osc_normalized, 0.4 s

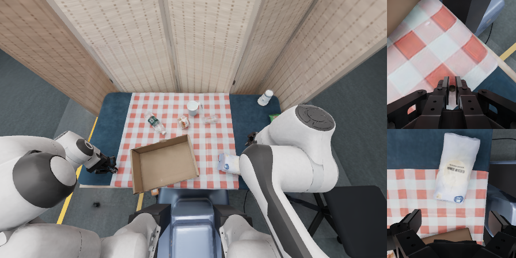R 332 -252 319, -1 1 -100, -100 1 1, 85. L 294 474 39, -34 -32 -88, -75 66 5, 8. Camera 207 -21 873, 40 1 -91, 1 -100 -1

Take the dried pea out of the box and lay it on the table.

[0.000, 0.000, 0.000, 0.000, 0.000, 0.000, -1.00, -0.002, -0.001, -0.050, -0.007, -0.008, 0.003, 0.99]
